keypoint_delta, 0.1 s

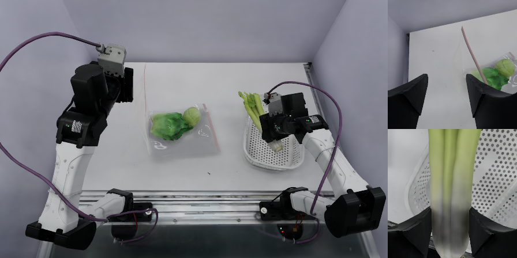R 287 813 452, -22 83 51, 92 1 38, 45. L -219 559 490, 7 30 95, 98 14 -11, 55. Camera 972, 0 86 50, 100 0 0

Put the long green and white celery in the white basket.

R520493490578491547498489501 L500500500504501500496499501
